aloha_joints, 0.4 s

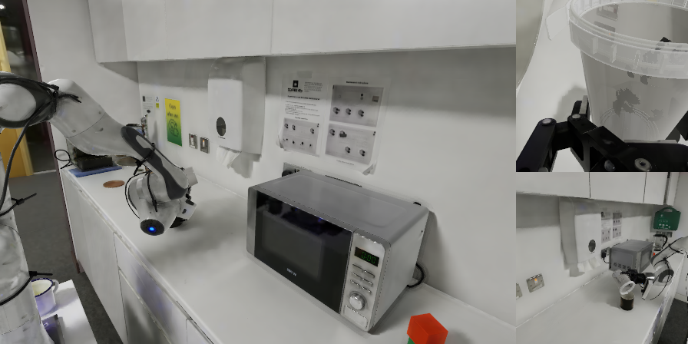R joints 2 1 1 -146 136 108 -83, 583 193 184, 70 70 11, -27 12 95, 80. Camera 74 -784 571, 65 70 -31, 74 -67 4
[0.038, 0.017, 0.025, -2.547, 2.381, 1.885, -1.446, 0.91]

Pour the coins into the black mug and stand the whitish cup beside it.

[0.144, -0.141, 0.121, -2.579, 2.512, 2.209, -1.042, 0.46]
